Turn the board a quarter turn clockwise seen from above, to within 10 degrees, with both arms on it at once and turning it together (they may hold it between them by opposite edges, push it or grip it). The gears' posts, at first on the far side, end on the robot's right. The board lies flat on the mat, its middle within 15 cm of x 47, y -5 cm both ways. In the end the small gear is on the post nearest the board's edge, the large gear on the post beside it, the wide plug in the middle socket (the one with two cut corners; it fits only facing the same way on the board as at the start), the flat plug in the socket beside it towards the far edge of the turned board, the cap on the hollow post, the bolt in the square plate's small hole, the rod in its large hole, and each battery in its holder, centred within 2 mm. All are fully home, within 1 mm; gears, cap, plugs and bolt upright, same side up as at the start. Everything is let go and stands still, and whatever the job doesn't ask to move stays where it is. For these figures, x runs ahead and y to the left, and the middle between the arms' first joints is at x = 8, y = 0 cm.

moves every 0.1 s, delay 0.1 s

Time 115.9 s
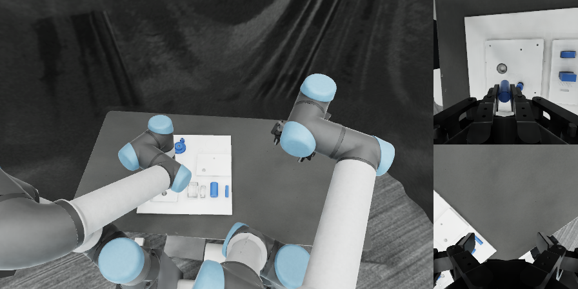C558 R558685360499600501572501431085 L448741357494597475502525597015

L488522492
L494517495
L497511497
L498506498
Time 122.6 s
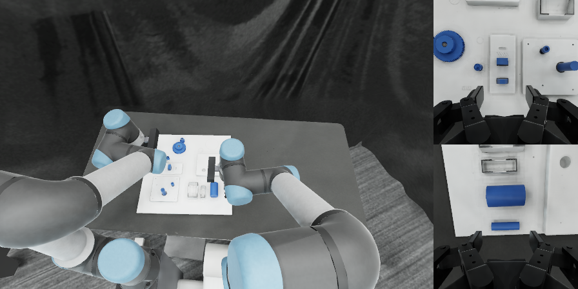C558 R511746356500600501505499600066 L436741382526597499498499400058

R499502499 L500497503
L500498502
hold
hold
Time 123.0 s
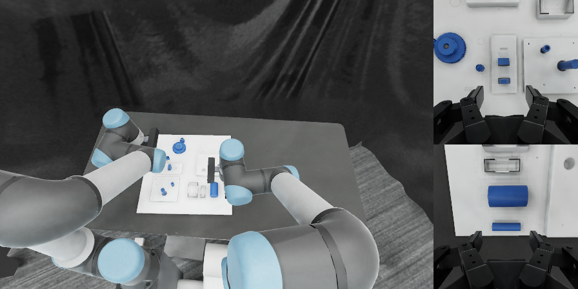C558 R510747355500600500503500600066 L436741383526597499497500400058

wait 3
R500506501
R499513501501501499500
R499519501
R499524500
R500521499500500499491
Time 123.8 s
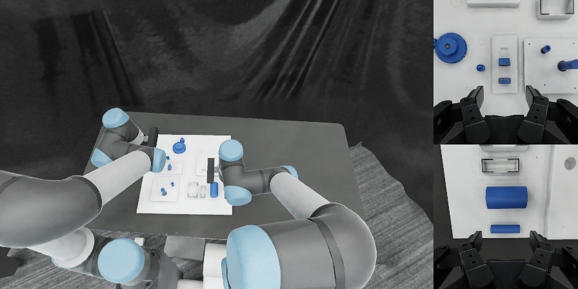C558 R510750356500600500504500600066 L436740383526596499497500400058

R500518499500500500491
R501512498500500500491
R501508498
R501504498
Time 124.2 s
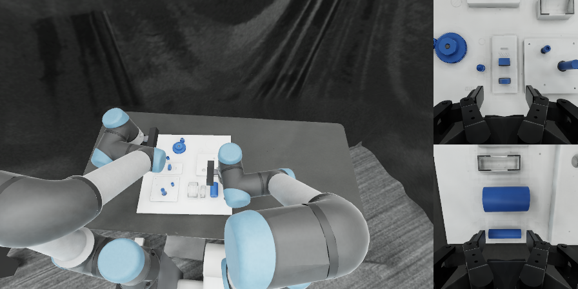C558 R510754356500600501504499600057 L436740383526596499497500400058

R501503499
R501502499
hold
hold
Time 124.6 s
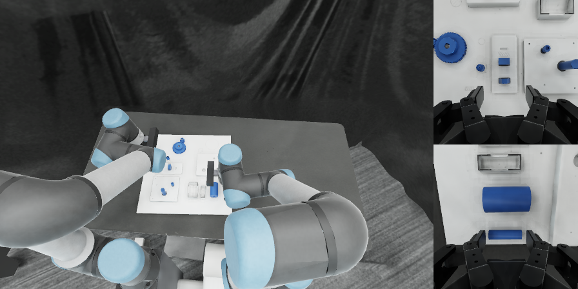C558 R510754356500600501504499600057 L436741383526597499497500400058

hold
hold
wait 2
R500499500500500500460
R500499500500500500460
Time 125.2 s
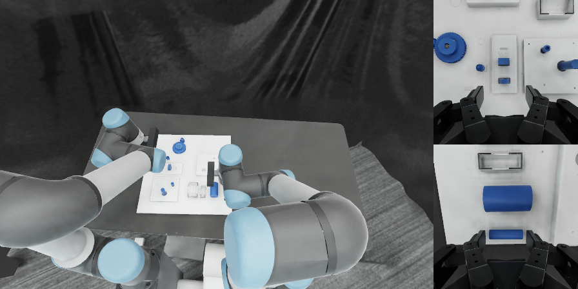C558 R510755356500600501504499600057 L436741383526597499497500400058

R500498500500500500460
R500498500
R500483500500500500460
R500470500500500500460
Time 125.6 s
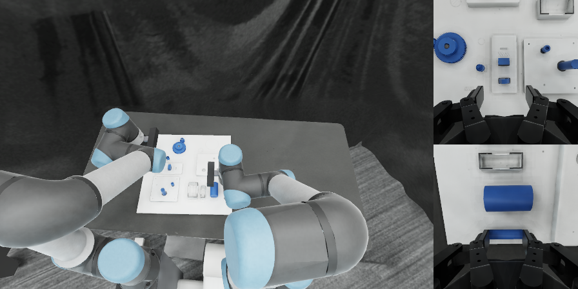C558 R510754355500600500504500600045 L436741383526597499497500400058

R493462501500500500460
R486459501
R468468501499500500490
R452477501498499500490
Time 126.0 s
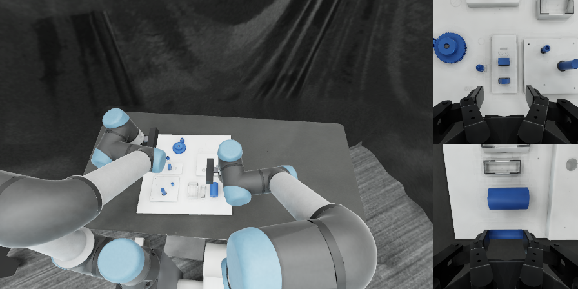C558 R508746355500600500504500600045 L436741383526597499497500400058

R439486501497499500490
R430492501496499500490
R438501501496499500490
R447508500497499500490
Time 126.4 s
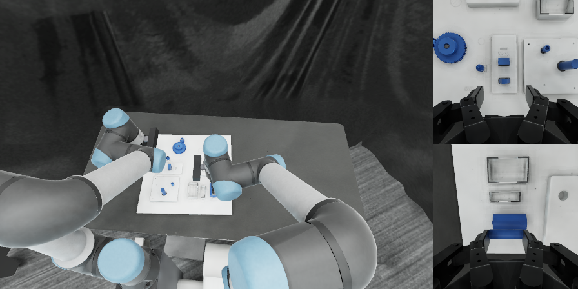C558 R494743355501600497503503600045 L436741383526597499497500400058

R464517500
R477524500
R487520500
R493515500
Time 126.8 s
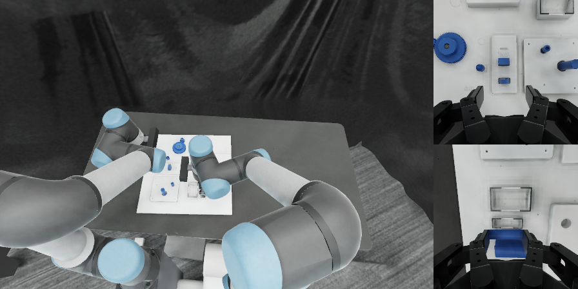C558 R486747355501600495503505600045 L436741383526597499497500400058

R496509500
R497504500
R498502500
R498501499
